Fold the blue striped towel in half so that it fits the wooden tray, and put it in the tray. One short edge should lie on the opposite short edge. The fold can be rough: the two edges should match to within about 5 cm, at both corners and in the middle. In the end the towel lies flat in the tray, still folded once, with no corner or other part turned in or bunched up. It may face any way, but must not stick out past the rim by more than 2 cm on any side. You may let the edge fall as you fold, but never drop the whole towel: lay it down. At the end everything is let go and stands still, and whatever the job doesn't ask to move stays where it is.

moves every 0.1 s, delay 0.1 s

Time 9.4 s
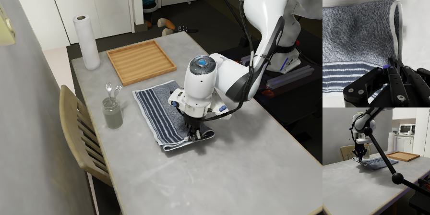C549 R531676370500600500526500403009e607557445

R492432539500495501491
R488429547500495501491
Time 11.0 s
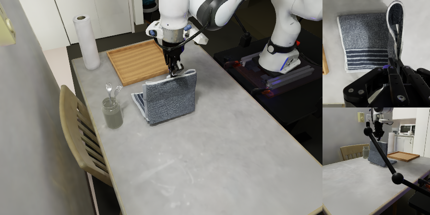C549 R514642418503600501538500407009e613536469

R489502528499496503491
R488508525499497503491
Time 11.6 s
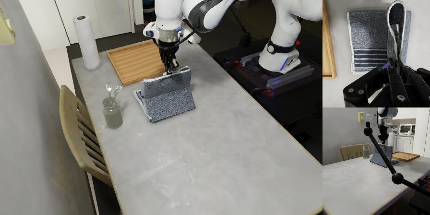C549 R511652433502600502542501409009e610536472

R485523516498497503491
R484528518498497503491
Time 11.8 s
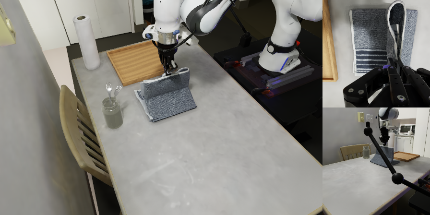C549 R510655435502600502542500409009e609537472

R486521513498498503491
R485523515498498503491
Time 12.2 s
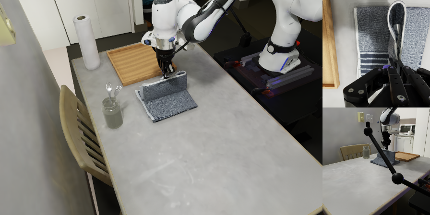C549 R508665441503600502543500410009e605540472

R484520513498498503491
R485524514498499503491
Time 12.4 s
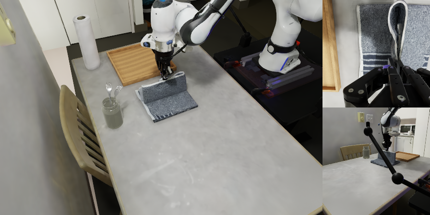C549 R506669445502600501544501410009e603542472

R487533515
R487541515
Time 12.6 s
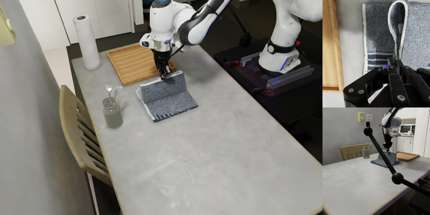C549 R504671448501600501544501410009e601543472

R491540510
R492540507
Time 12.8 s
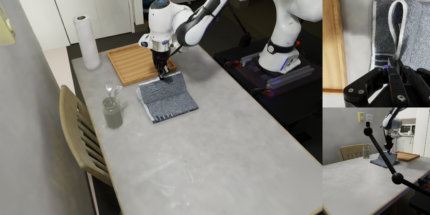C549 R503674451500600501544501410009e600544473

R493537504
R493536503
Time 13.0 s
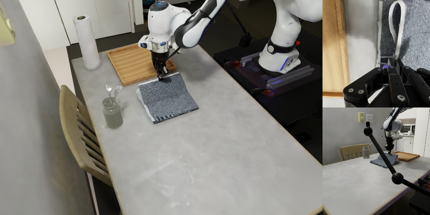C549 R502677453500600501543501410009e598545473

R494536502
R494534501
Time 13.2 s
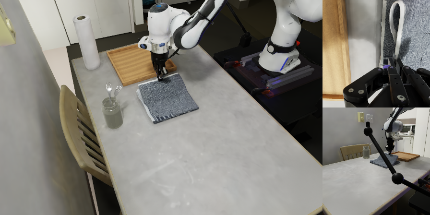C549 R502679455500600501543501410009e597547473

R494531499
R494527497
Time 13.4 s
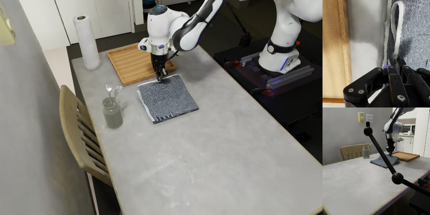C549 R501683457500600501543501410009e595548473

R493522496
R491518496
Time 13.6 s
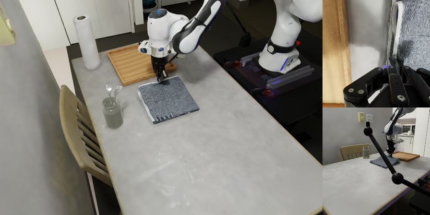C549 R502686457501600501543501410009e594550473

R490514497498498502491
R489509497498498502535
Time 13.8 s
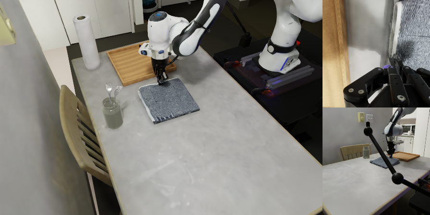C549 R502688458502600501543501410009e593551473

R488503497498498502535
R487499496498498502534
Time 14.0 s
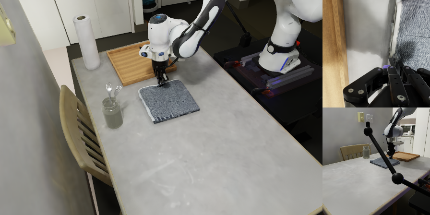C549 R503691458502600502544501410014e592552473

R486495495498498503525
R486494493498499503517
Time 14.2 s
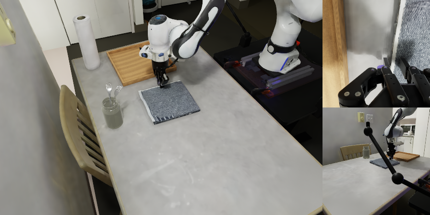C549 R503691459502600502544501410036e592552473

R486494493498499503508
R488495494498499503500
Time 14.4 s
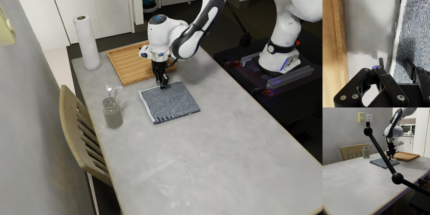C549 R502691458501600501544500410044e592552473

R491497497
R495499500
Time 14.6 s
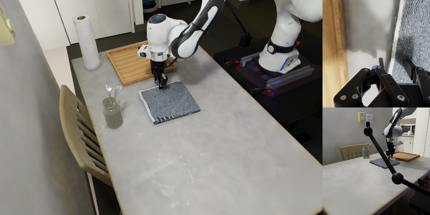C549 R500690457500600500545500411044e592553473

hold
hold
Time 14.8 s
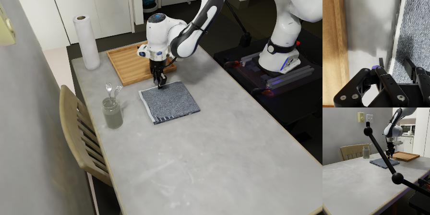C549 R499690457499600500545500411044e592553473

hold
hold
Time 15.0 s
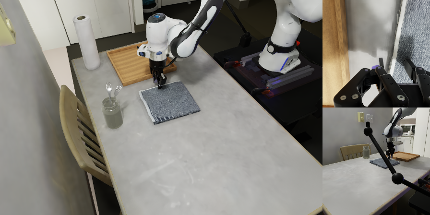C549 R499690457499600500545500411044e591553473

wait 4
R506502503500502500500
R512504506500503500500
R512507506
R512509506
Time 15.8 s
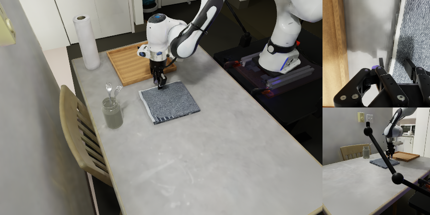C549 R500691457499600499544500410044e591553473

R509509505
R507510504
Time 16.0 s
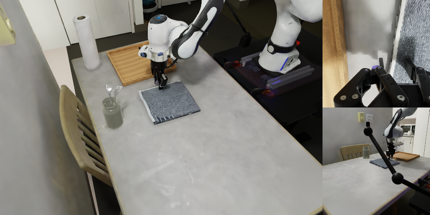C549 R500692457499600499544500410044e591553473

R507512503
R507514503
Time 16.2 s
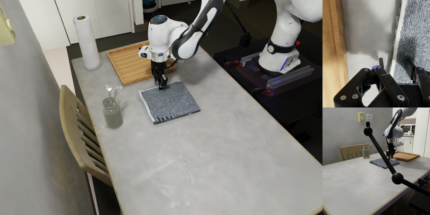C549 R501692457499600499543500410044e591553473

R507515503
R507516503
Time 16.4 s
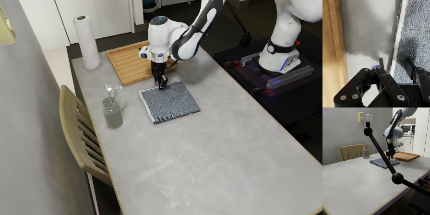C549 R501693457499600499543500410044e591554473

R507514503
R507514503
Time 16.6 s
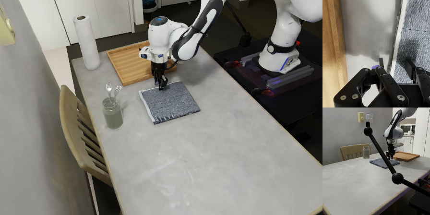C549 R501694457499600499543500410044e591554473

R507513503501501499460
R507513503501501499460
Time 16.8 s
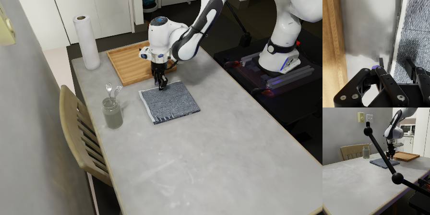C549 R501694457498600499543500410043e591554473

R507513504501501499460
R506513507502501499468
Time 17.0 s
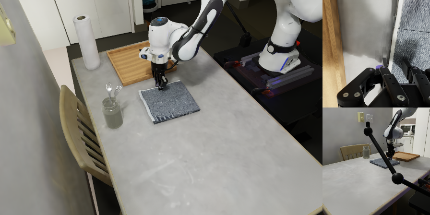C549 R501694456499600498543499410028e591554473

R506513509502501499477
R508514506502500498486
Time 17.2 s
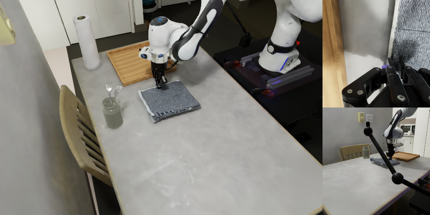C549 R500693457498600498543499410012e591554473

R508514504502500498491
R508513504502500498491
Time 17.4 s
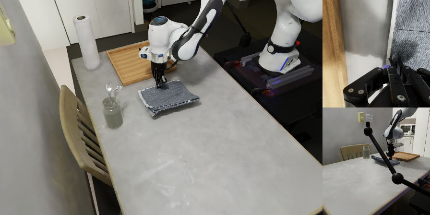C549 R500693457498600498543499410009e591554473

R508513504502500498491
R508513504
R508513504
R508513504
R508513504
R507496507
R506478510
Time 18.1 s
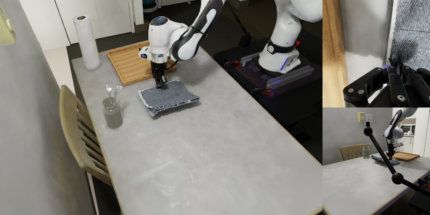C549 R500693457498600498543499410009e591554473

R506460513
R505445515
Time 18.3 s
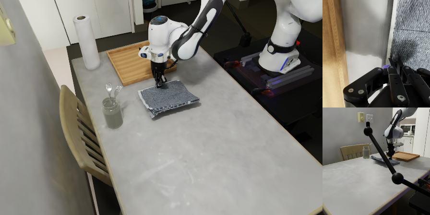C549 R500692457498600498542499409009e591553474

R507452514
R509465511
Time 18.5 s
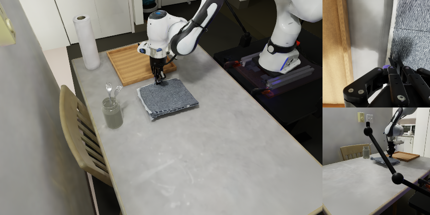C549 R498684459498600498542499409009e594550475

R512481509502499498491
R514493508502499497491
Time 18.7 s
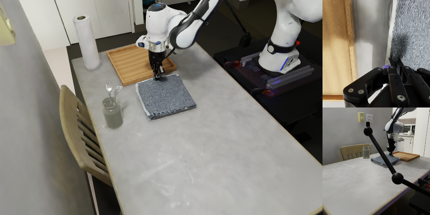C549 R498680459497600498542499409009e595548475

R514497508503499497491
R513496508503499498491
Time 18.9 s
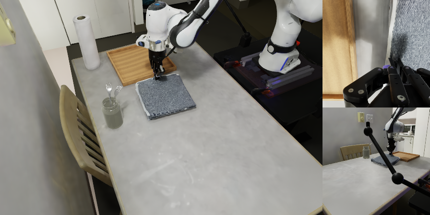C549 R498680459498600498542499409009e595547476

R511495507
R508494505
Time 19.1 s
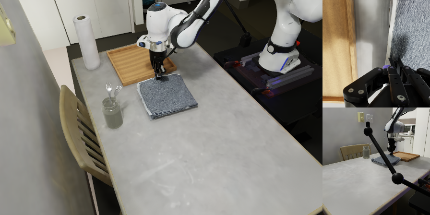C549 R500681460499600499543500410009e596547476

R505494502
R503496500
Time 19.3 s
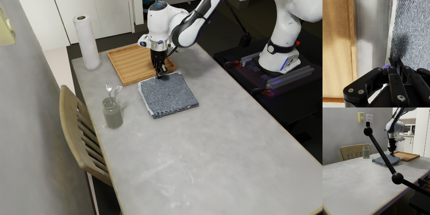C549 R501680461499600500544500410009e596546476

R501498499
hold
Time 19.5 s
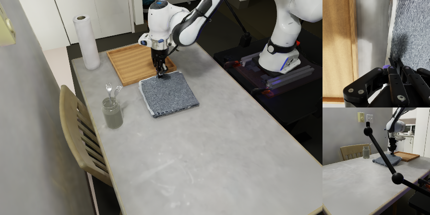C549 R502679461500600500544500410009e597545476

R499502499
R498502499
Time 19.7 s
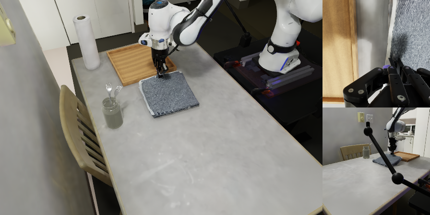C549 R502679461500600500543500410009e597545476

R498502499
R498502499
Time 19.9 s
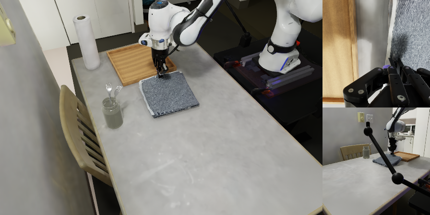C549 R502679461500600500543500410009e597545476

R498502499
R497502500
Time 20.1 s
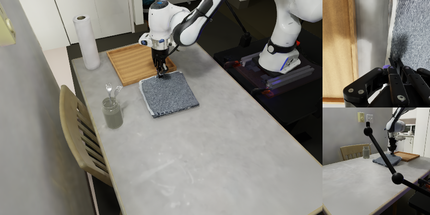C549 R502679461500600500543500410009e597545476

R497502500
R497502500
R497502500
R497502500
R497502500
R497502499
R497501499
R497501499
R497500499
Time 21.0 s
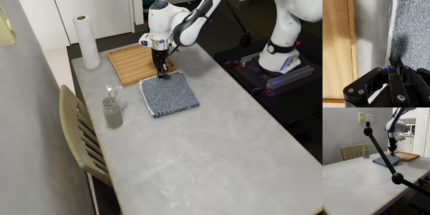C549 R502679461500600500543500410009e597545476

R497500499
R498500499
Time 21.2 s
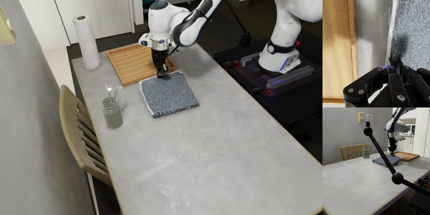C549 R502679461500600500543500410009e597546476

hold
hold
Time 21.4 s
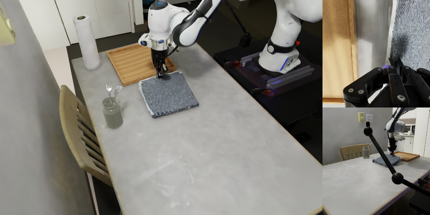C549 R501679461500600500543500410009e597546476

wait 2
R493499513500499500491
R486498527500498500491
R482498536499497500491
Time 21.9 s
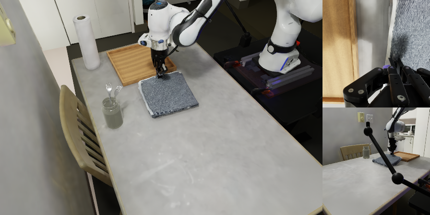C549 R501679462499600500542501409009e597546476

R479498544499495499491
R478499547499494498491
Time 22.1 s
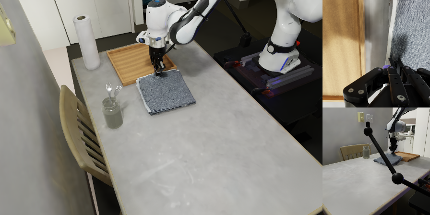C549 R498679467498600501543501410009e596546478

R480499543499494498491
R480499541499494497491
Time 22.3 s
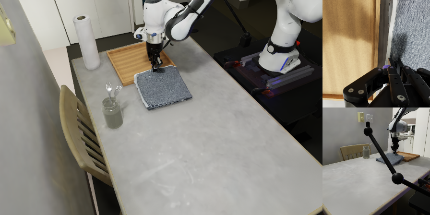C549 R494678475498600501544502410009e594548480

R481499540499494497491
R481499538499493497491
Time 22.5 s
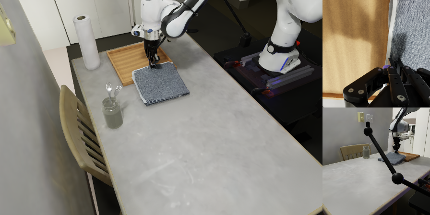C549 R491678481498600501545502411009e592549483

R481500540499494498491
R480501541498495498491
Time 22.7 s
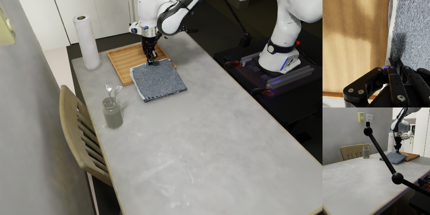C549 R488678487498600501547502412009e590551485

R481502540498496498491
R480503541498496497491
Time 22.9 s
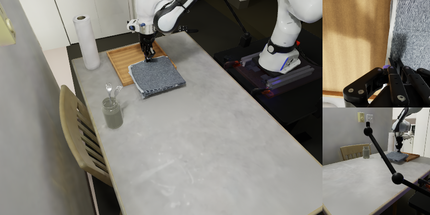C549 R485678493497600502548503413009e589552487

R480503541498497497491
R480504539498497498491
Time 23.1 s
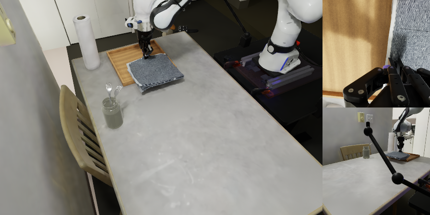C549 R482678500498600502549503413009e587554490

R479504539497497498491
R479505540497497498491
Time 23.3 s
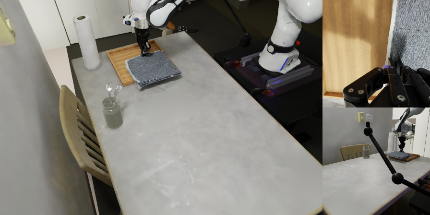C549 R479679506498600502549503413009e585557492

R480505538497497498491
R478505538497498498491
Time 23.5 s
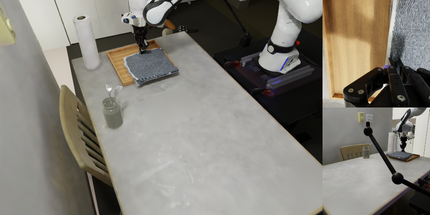C549 R477679513498600503549503413009e583560495

R478506537496498498491
R479505534496498498491
